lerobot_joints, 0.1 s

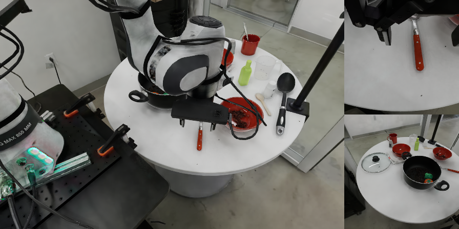R joints -43 31 7 -140 -29 169 -39, 388 -236 104, -3 -2 -100, 52 -86 1, 88. Camera 65 -463 625, 45 47 -76, 69 -72 -4
{"j1.pos": -43.2, "j2.pos": 30.9, "j3.pos": 7.3, "j4.pos": -139.7, "j5.pos": -29.0, "j6.pos": 169.2, "j7.pos": -39.0, "grip.pos": 100}

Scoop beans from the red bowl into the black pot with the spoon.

{"j1.pos": -45.6, "j2.pos": 35.0, "j3.pos": 7.7, "j4.pos": -137.9, "j5.pos": -31.0, "j6.pos": 171.9, "j7.pos": -43.2, "grip.pos": 100}
